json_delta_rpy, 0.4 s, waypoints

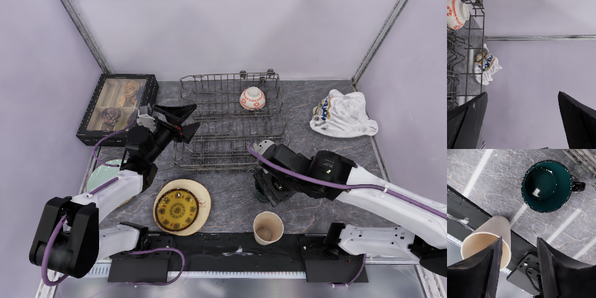R 127 -106 190, 34 29 -90, 62 -79 -2, 42. L 351 130 251, 85 -52 0, 0 0 100, 84. Camera -109 15 853, 49 3 -87, 1 -100 -3

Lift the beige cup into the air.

{"right": {"position": {"x": -37.8, "y": -15.0, "z": -12.6}, "rotation": {"roll": -4.2, "pitch": 4.9, "yaw": 1.2}, "grip": 0.48}, "left": {"position": {"x": 0.0, "y": -0.2, "z": 0.2}, "rotation": {"roll": 0.0, "pitch": -0.1, "yaw": 0.0}, "grip": 1.00}}
